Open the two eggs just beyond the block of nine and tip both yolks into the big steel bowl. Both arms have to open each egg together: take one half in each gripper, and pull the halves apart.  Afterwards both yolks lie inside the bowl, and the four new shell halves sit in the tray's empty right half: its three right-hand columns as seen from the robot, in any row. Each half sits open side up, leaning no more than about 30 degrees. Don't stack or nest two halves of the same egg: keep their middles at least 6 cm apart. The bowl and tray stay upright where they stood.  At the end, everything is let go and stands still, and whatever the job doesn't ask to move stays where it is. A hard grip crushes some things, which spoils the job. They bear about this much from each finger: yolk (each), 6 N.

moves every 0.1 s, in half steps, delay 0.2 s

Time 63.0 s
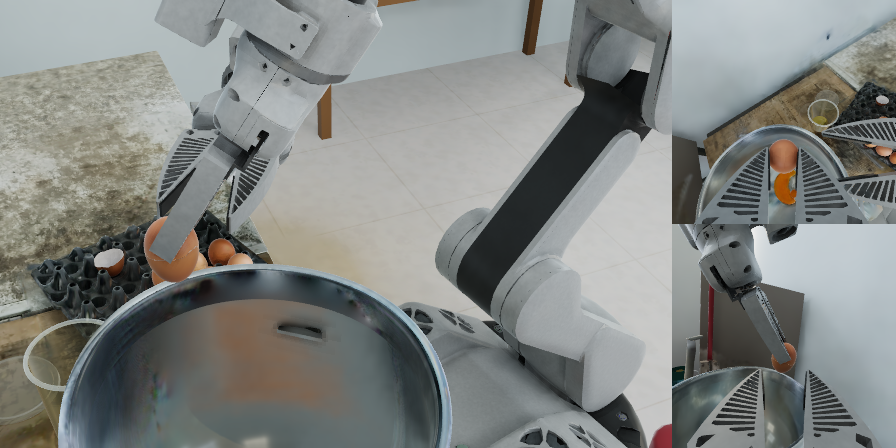C538 R468607394478506403403490522055e510631554 L466603380446584492515518597036e586515419 E500533

R500506500
R500506500
hold
hold
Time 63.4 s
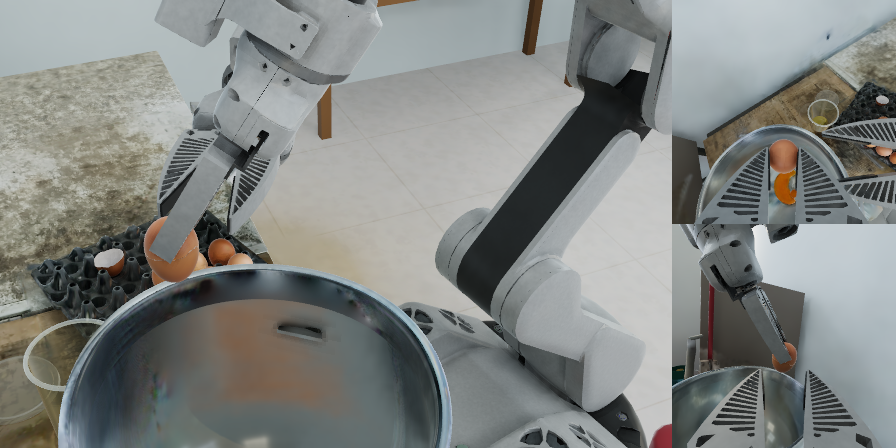C538 R468608394478507403403490522055e509630554 L466603380446584492515518597036e586515419 E500533

hold
hold
R495502482501498496500e499494483
R485504442500498486500e499478444
R484502412500496478500e499462415
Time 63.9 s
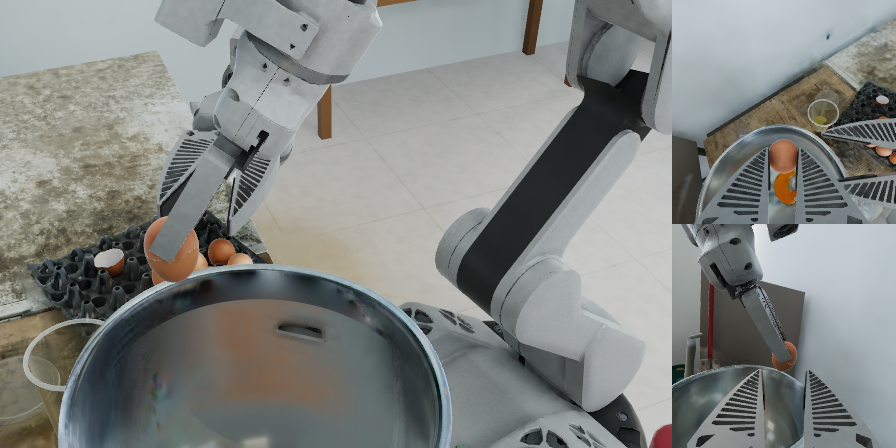C538 R468609393478507403403491521055e509629550 L466603380446584492515518597036e586515419 E500533

R496488423498494484500e501464426
R502480461497496493500e501480462
R501482488
R499488497
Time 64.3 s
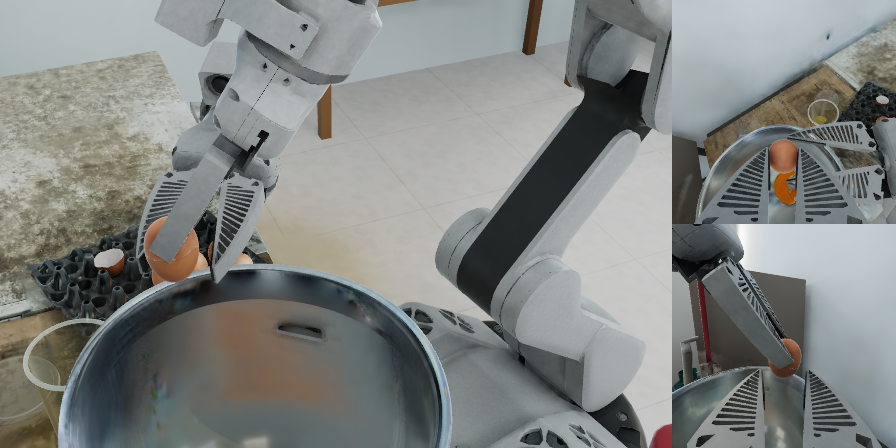C538 R466611380481512403402501519055e509625540 L466603380446584492515518597036e586515419 E500533

R498492499
R498492499
R501492498
R501494498
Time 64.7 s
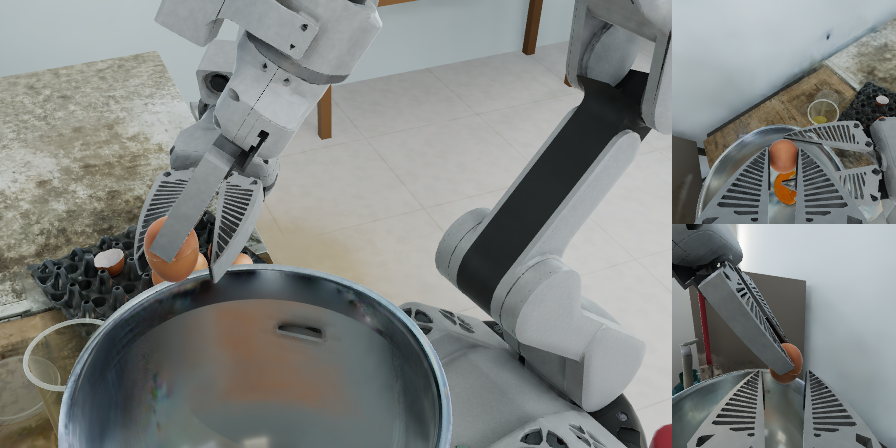C538 R466610379481511402402501519055e509624539 L466603380446584492515518597036e586515419 E500533

hold
hold
hold
hold
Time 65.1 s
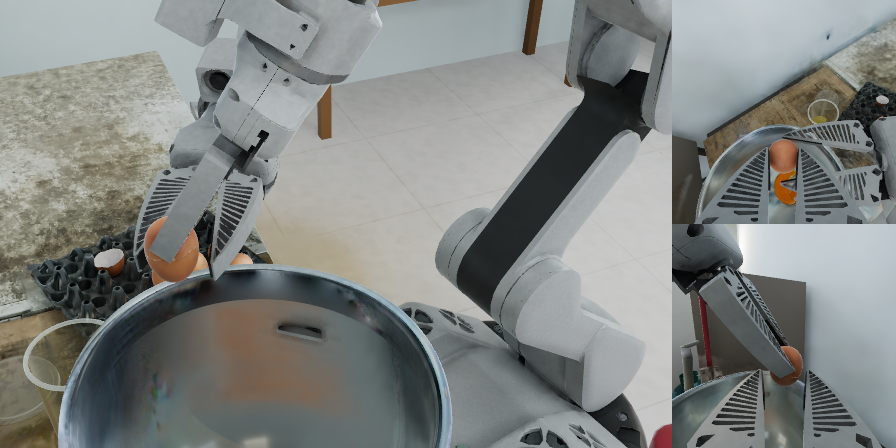C538 R466609379481511402402501519054e509624539 L466603380446584492515518597036e586515419 E500533

R500500500500500500495
R500500500500500500495
R500500500500500500495
R500500500500500500495
R500500500500500500495
R500500500500500500495
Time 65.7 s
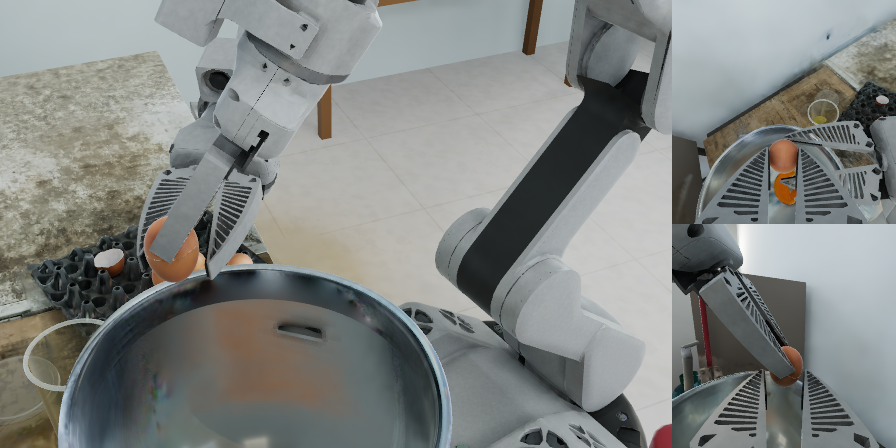C538 R466609379481511402402501519046e509624539 L466603380446584492515518597036e586515419 E500533

R500500500500500500495
R500500500500500500495
R500500500500500500495
R502500501499500502495
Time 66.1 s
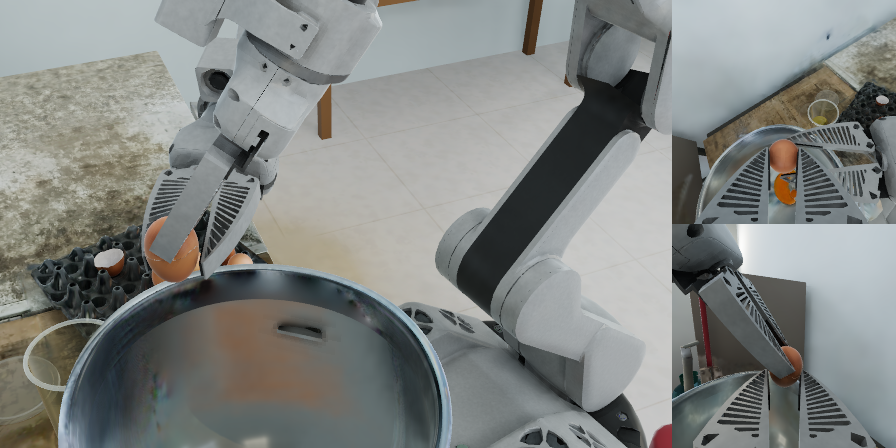C538 R465609379481511402402501519038e509624539 L466603380446584492515518597036e586515419 E500533

R502500501499500502495
R502500501500500500495
R503500499500500500495
R503500499500500500508
